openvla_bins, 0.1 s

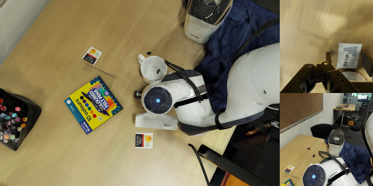R 55 7 1001, 3 -3 100, -100 -8 3, 54. Camera 980, 0 -28 -96

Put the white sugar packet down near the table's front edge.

128 128 128 128 128 128 154
